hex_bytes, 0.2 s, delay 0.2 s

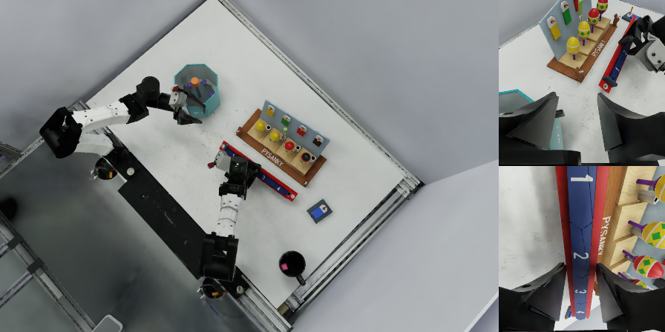R 16 1419 302, 19 81 55, 48 -56 67, 40. L -176 1302 487, 97 19 -16, -16 0 -99, 57. Camera 1487, 0 98 22, 100 0 0

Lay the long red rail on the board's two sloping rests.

7F180F8647F17FE800FFF800800800800800800587
